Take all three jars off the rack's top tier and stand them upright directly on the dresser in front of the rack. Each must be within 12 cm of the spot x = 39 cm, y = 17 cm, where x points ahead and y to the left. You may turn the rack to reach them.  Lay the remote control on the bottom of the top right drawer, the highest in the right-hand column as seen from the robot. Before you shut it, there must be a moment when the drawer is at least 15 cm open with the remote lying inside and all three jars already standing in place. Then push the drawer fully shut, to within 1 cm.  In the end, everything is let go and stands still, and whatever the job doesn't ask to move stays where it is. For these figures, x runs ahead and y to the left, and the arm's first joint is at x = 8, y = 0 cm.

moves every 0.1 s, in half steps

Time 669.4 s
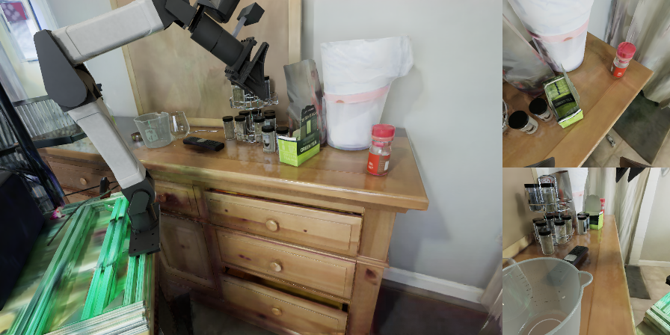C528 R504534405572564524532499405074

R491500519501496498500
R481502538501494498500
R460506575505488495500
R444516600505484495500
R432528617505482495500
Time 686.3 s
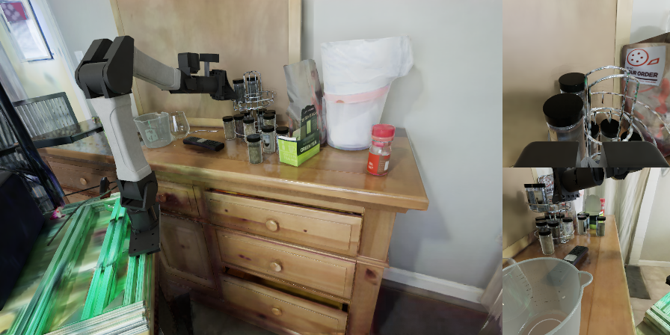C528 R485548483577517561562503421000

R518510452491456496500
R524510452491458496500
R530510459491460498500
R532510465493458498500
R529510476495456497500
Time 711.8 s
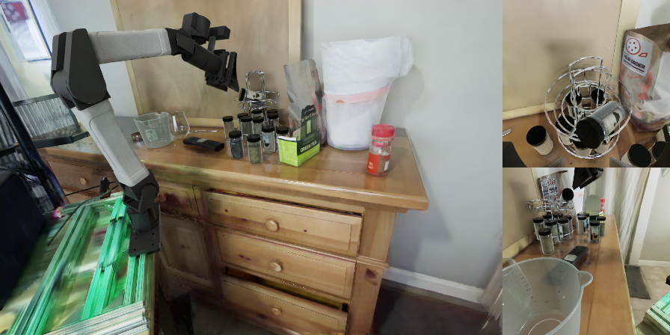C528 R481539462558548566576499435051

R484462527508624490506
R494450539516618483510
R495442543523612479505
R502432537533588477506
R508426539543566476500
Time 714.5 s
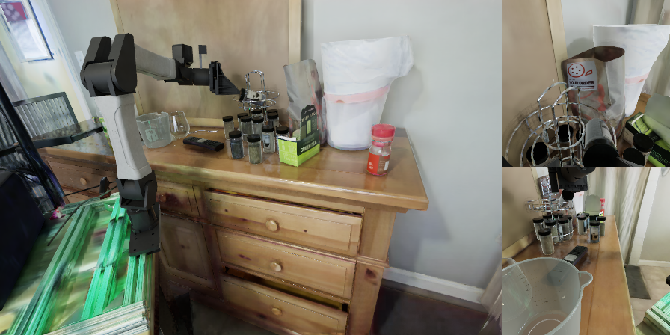C528 R487541472598513517517498402064

R539522475479498497500
R538524486485496500500
R537532490486496502500
R536542495486496502500
R526544497485496504500
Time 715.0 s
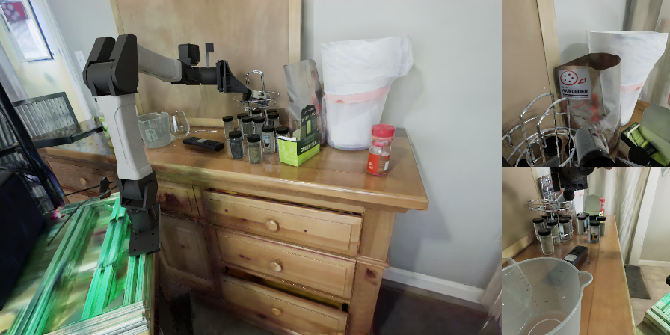C528 R494540470598511516516497401064

R515546496485496504500
R507540496485496504500
R505536495486496504500
R507536494487496506500
R507536494489496505500
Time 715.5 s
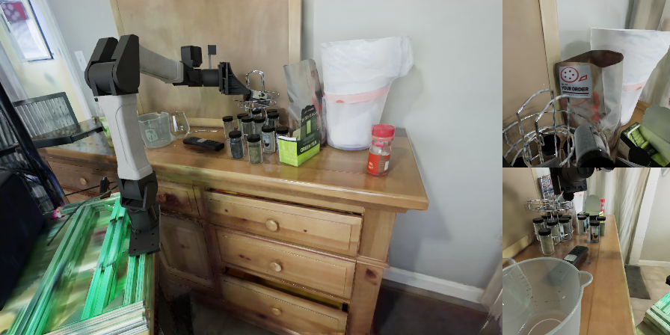C528 R495542471598512517517494402064

R505530495491498505500
R503520497492498502500
R499510498
R501504498
R501498498
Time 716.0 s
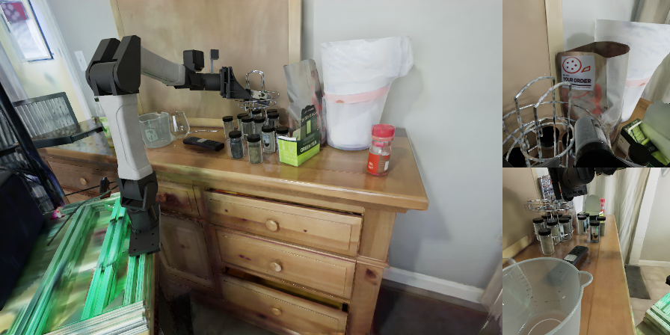C528 R495546470597514518520490402064

hold
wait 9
R500498494499490496500
R503498489498478494500
R507498488496472493500
R510484489495468491505
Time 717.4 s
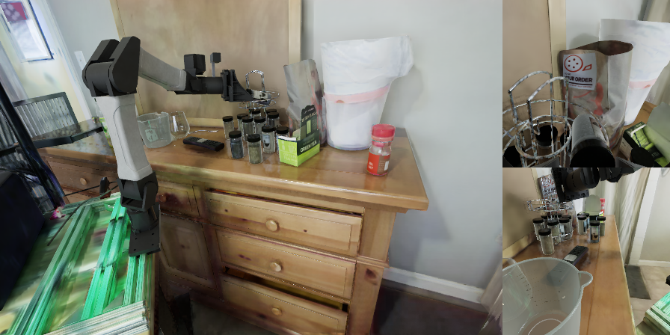C528 R497548469596512525526490404065

R512488499494476493500
R512490507497482497500
R506492509499488498500
R502492506499492498500
R499492504
